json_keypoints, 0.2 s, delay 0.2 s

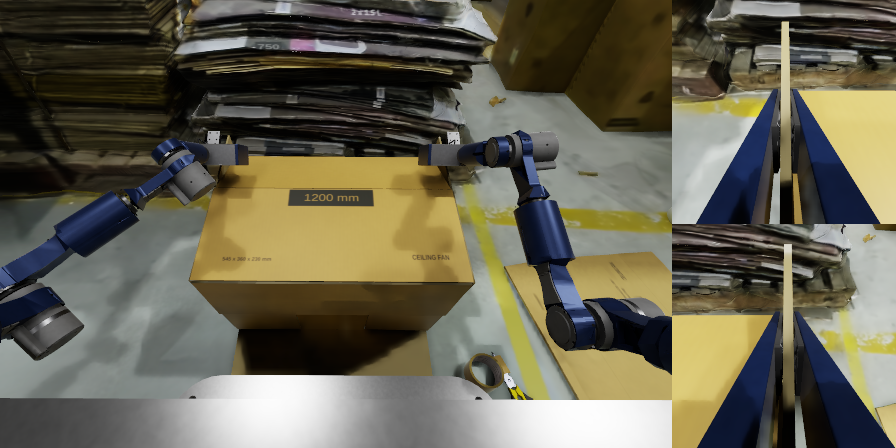R 796 -268 413, 78 0 -62, -1 -100 0, 4. L 795 281 414, 78 0 -62, 0 -100 0, 4. Base. Camera 117 1 924, 66 0 -75, 0 -100 0
{"right": {"points": [702.6, -267.8, 487.9, 796.5, -256.1, 413.0, 796.3, -280.3, 412.9]}, "left": {"points": [701.2, 281.0, 488.2, 795.4, 269.3, 413.8, 795.3, 293.5, 413.9]}, "base": [0.0, 0.0, 0.000]}

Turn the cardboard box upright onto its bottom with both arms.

{"right": {"points": [714.3, -274.4, 535.7, 822.5, -263.7, 483.9, 822.5, -283.7, 483.7]}, "left": {"points": [713.0, 274.2, 537.0, 821.5, 264.8, 485.6, 821.5, 284.8, 485.8]}, "base": [-0.2, 0.0, 0.000]}
